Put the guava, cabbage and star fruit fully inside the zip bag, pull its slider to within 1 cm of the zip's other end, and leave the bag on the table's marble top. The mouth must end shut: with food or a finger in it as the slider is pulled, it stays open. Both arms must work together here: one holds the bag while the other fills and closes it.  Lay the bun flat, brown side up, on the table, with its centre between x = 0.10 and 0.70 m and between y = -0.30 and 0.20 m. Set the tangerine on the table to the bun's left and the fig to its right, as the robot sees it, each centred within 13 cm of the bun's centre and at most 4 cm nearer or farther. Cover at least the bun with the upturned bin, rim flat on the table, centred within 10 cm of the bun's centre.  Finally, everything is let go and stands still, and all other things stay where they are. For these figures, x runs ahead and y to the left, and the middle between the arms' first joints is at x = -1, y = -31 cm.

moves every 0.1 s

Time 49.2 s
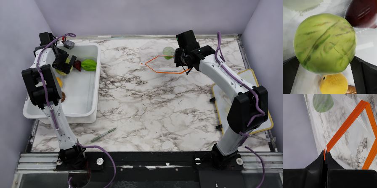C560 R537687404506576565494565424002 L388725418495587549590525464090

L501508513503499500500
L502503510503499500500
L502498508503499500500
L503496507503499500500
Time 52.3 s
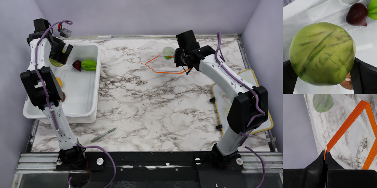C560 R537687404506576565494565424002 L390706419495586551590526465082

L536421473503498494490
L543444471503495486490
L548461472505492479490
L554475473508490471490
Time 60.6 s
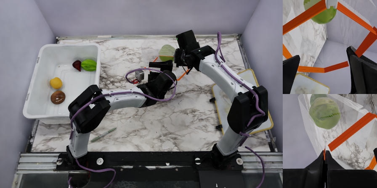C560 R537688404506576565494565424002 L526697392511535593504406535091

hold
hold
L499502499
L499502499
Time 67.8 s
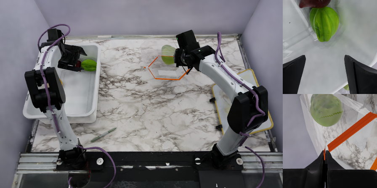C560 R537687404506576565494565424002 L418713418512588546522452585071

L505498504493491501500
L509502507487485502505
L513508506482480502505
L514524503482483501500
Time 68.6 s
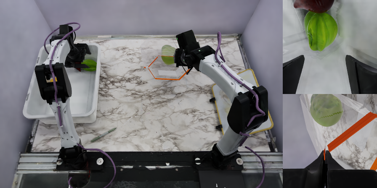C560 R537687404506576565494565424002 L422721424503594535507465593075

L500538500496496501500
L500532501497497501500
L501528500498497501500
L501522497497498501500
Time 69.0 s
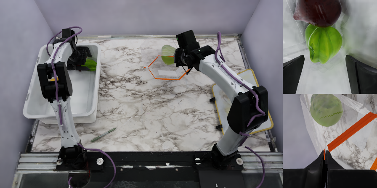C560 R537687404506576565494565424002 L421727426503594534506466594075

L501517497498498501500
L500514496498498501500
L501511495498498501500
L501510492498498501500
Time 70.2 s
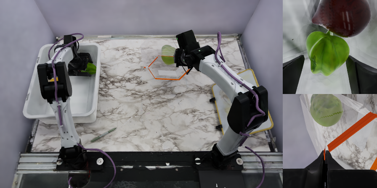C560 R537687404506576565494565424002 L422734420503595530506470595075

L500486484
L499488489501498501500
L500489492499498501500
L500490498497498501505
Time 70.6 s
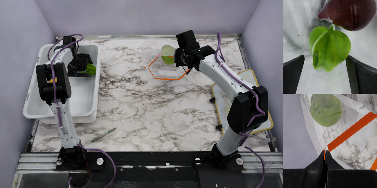C560 R537687404506576565494565424002 L422732418503595531506469595076

L501490501494498501505
L501491504494498501506
L503500501491498501500
L503513491489498501500
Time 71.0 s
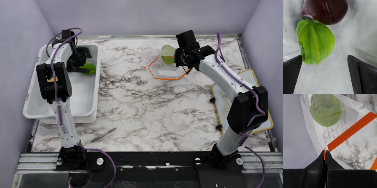C560 R537687404506576565494565424002 L421727423502595531506469595082

L503518487490498501500
L503518487492498501500
L503516489494498501500
L504518490495499500500
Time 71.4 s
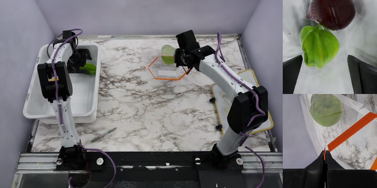C560 R537687404506576565494565424002 L421729422502596528505472596082

L504520490495499500500
L504520490495499500500
L504519490495499500500
L504516490495498500500
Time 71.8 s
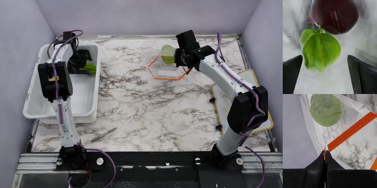C560 R537687404506576565494565424002 L421731422502596528505472596082

L504514490495498500500
L504513489495499500500
L504513489495499500500
L504512490496499501500
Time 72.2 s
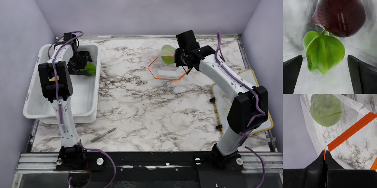C560 R537687404506576565494565424002 L421733421502597525505475597082

L503508494497499501500
L502503498
hold
L498498501
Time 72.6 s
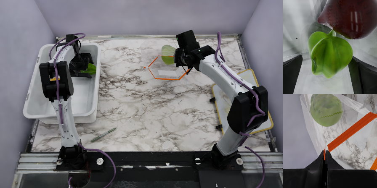C560 R537687404506576565494565424002 L422735419501597523505477597082

L498498501
L499498501
L499498501
L499498501
L499498501
L499498501
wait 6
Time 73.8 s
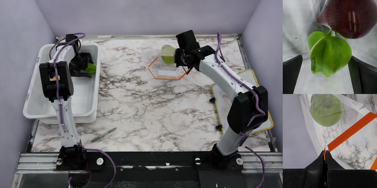C560 R537687404506576565494565424002 L422735419501597524504476597082

hold
hold
L500500500500500500462
L500500500500500500462
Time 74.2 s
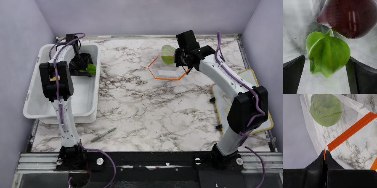C560 R537687404506576565494565424002 L422735419501597523504477597067

L500500500500500500472
L500500500500500500484
L500500500500500500484
L500500500500500500484
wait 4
L500494499
L500488498
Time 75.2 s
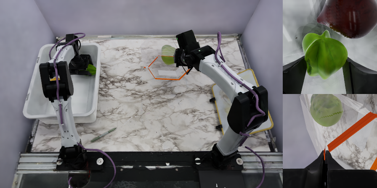C560 R537687404506576565494565424002 L422735419501597523504477597061

L500473496
L500458495
L501440492502500500490
L503425489504500500490
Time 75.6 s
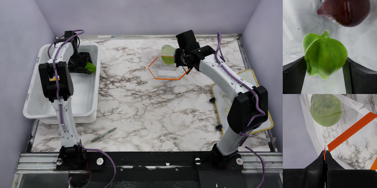C560 R537687404506576565494565424002 L422730419501598521504479598061

L506411484505500500490
L508402481507500500490
L512405477508502501490
L517414472508503501490
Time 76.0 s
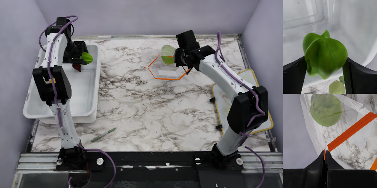C560 R537687404506576565494565424002 L423703416500596529505472596061

L530434468510508505490
L541449467513512508490
L552467467518518513490
L558479471523522516490
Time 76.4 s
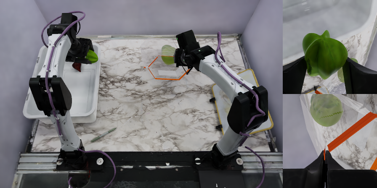C560 R537687404506576565494565424002 L436690405498593537519464591061

L557485479528524518490
L556485486531524519490
L555482491533523519490
L555480492534522519490
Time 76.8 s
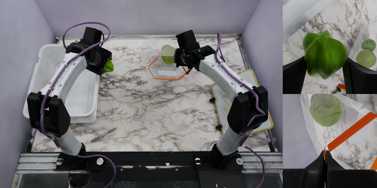C560 R537687404506576565494565424002 L457690394497583556548452573061

L556474491533521517490
L557470489532519516490
L558462488530517515490
L558460485528516514490
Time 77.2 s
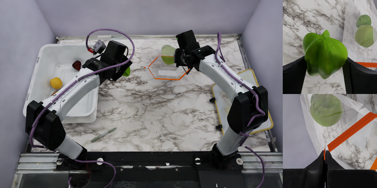C560 R537687404506576565494565424002 L478684387503567574571446545060

L559459482527514514490
L557458481526513513490
L557459484525512512490
L558461488524511510490
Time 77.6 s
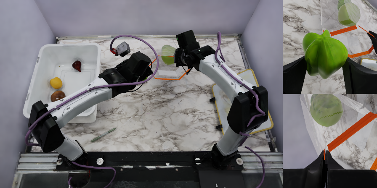C560 R537687404506576565494565424002 L499676378512552585584450519060

L556475499520507507490
L555491505515504506490
L546506514511500503490
L540513519508498500490
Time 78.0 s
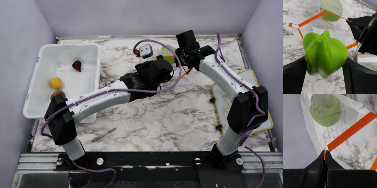C560 R537687404506576565494565424002 L515677377515545588589455508060

L529514522507498499490
L522512523507498498490
L516508523507499498490
L511505523507500498490
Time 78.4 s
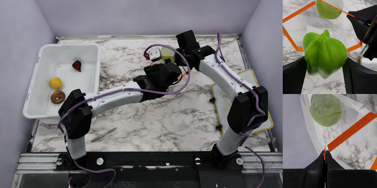C560 R537687404506576565494565424002 L523687382513544589591458507060

L508505523507500499490
L504507525506500499490
L502511526505500499490
L501515525504501499490
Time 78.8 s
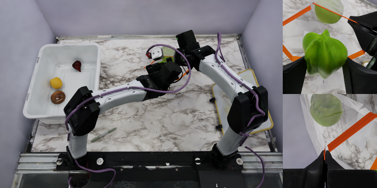C560 R537687404506576565494565424002 L524691387513542590591459506060

L501517524504501499490
L501519522503502499490
L501519519503502500490
L500518516
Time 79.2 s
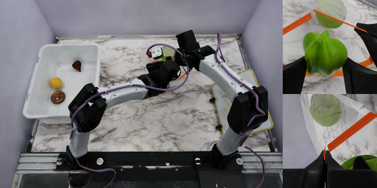C560 R537687404506576565494565424002 L524696393512540591591459506060

L500512512
L499507508
L499505505502501499517
L499504503501501499517
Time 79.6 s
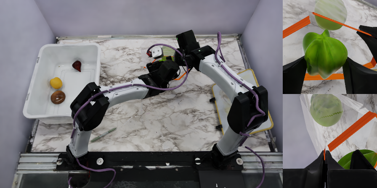C560 R537687404506576565494565424002 L525698395513540591591459505061

L498505503501501500515
L498505502
L499504502
L499504502
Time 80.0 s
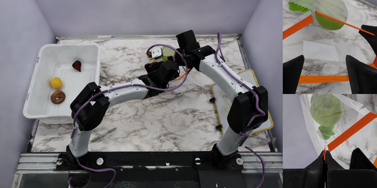C560 R537687404506576565494565425002 L525699395514539591591459504076

L499502502
L499501502
hold
hold
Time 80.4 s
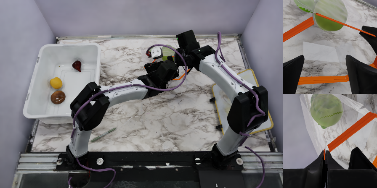C560 R537687404506576565494565425002 L525699396514538591591458503076

hold
hold
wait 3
L499497497
L498494494
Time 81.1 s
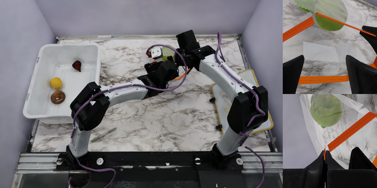C560 R537687404506576565494565425002 L525699396514539591591458503076

L495486486
L493477479
L489466471500498497500
L485451466501497492500
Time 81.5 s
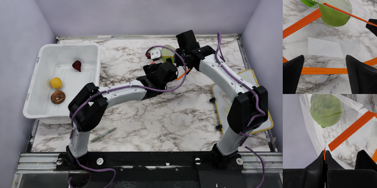C560 R537687404506576565494565424002 L523700393513541590592462504076

L479446465501494484490
L473449467499490478490
R501501499501500500499 L467461472497487472481
R501502498 L466472476495485467488
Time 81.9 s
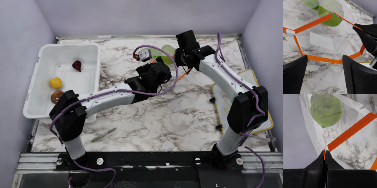C560 R537688404506576565494565424002 L515686383515540591582444510060

R501506496504500499499 L468487480494484464491
R501508493507500499499 L472494484494483462500
R501509491510500499499 L477502491494483460500
R502507492513501499499 L481505495495483458500
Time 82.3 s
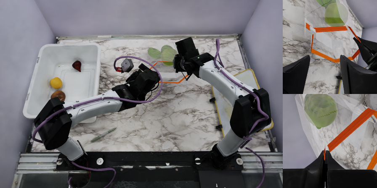C560 R536693399505575566495566425002 L505690378513543590561425527055

R503503496515502499499 L485505498496484456500
R503501499515502499499 L487504499497484455500
R503497503514502499499 L490499500499485456500
R504495505512502499499 L492495501500486459500
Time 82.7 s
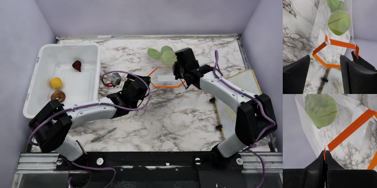C560 R536696396504569572496573431002 L499700377512545589529413540055

R504493506510502499499 L497488502501489466500
R504493506507502498499 L499484502502492471500
R504493505505502498499 L501480503503495479500
R504494504504502498499 L501481502503497485500
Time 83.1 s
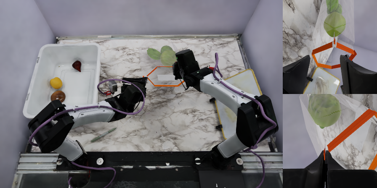C560 R536696397504566575495575434002 L498702377514543589507410542055

R504495504504502498499 L502481501503498490500
R504495504504502498499 L502482501503499492500
R504496503503501498499 L501484500502499494500
R504498501 L501485500502499494500
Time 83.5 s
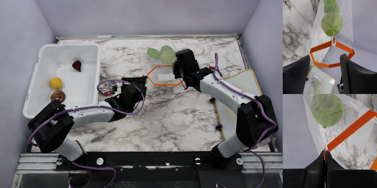C560 R536694398505563577495577437002 L498700377515542590503409542055

R504500500 L501487500502499495500
R504502500 L501491500501500497500
R503502500 L501496500
R503502500
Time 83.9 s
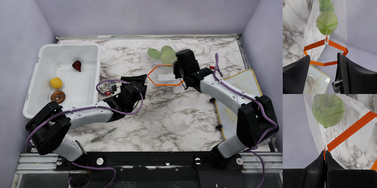C560 R537694398506563578496578437002 L498697377516540590499409541055

R502502500
R502502500
R502502500
R502501500
R502501500
hold
L501501506500499501500
L502503512499499500500
L504506520
L506511525498499501500
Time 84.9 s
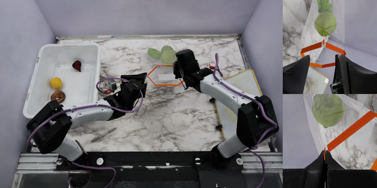C560 R537694398506563578496578437002 L498697379516540590498409541055

L507513523
L507511518
L506504511
L505501508
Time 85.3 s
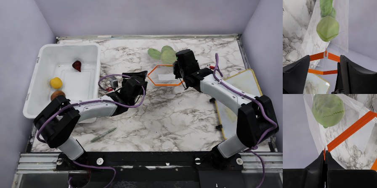C560 R537694398506563578496578437002 L499700384515542589498410543055

L505500505
L504501505
L504502505
L504502505
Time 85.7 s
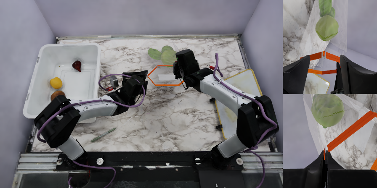C560 R537695398506563577496578437002 L499700385515542589498410543055

L503502504
L501501502
hold
hold
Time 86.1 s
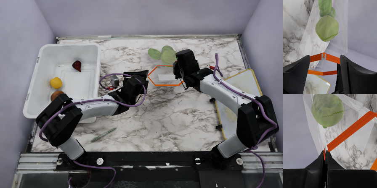C560 R537695398506563577496578437002 L500701386515542590499409542055

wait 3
L500501500
L501502500
L501502500
L501503500
hold
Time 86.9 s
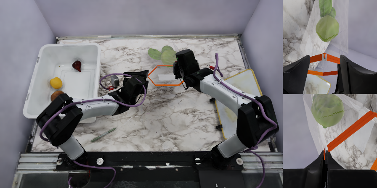C560 R537695398506563577496578437002 L500701386515542590499409542055

hold
L501501500500499499460
L500501500500499500460
L500501499500499500460
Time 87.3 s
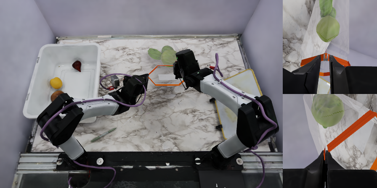C560 R537695398506563577496578437002 L500702386515542590500409542015

L500499499500499499483
L500498499500500499488
L501498499500500499493
L501498499500500499493
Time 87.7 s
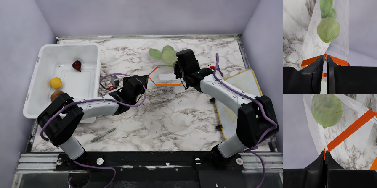C560 R537695398507563577497578437002 L500702386515542590500410543008

L501498499500500499493
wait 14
R501502499
R504504499502500501499
R509510496504498501499
R514516494506497501499
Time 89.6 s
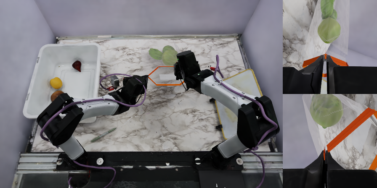C560 R539697397506562578496578438002 L500702386515543589500410543007

R515519492508494500499 L500498501
R512518492510493500499 L501497501
R507513495510492499499 L500497502
R504507498509493499499 L500497502
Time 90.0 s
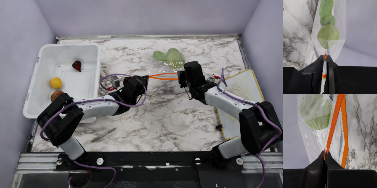C560 R543704393503559581496581441002 L500702385515543589500410543007

R502498502508495498514 L499498502
R501496503506496498514 L499499501
R501497502504497497512
R503501501502498496500
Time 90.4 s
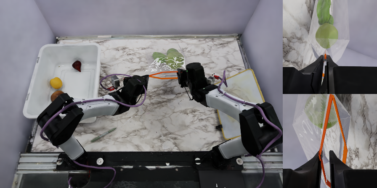C560 R542702394499554584495584446015 L500701386515542589498410543007

R503504499501498495500
R504505499500498495500
R503505499500498495500
R503502494500499496500
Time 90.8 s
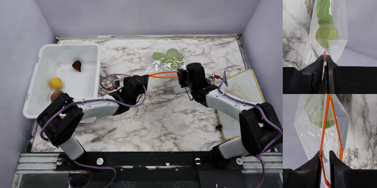C560 R542703394499554584498584446015 L500701386515542590498410543007

R503499490
R502493481499500499500 L498501501
R502488474 L496501501500501501494
R502488470498496502500 L491501503499503501494
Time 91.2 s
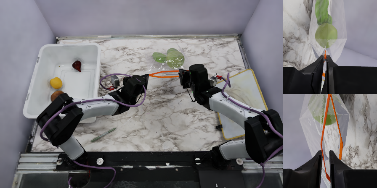C560 R544698390498551586498586449015 L500700386516541590497409542007

R501492469497491505500 L486501504498505502494
R502499473495485509510 L482504505497507502494
R501504477494478512510 L480508504496509503494
R499505481495474514513 L479513502495512504494
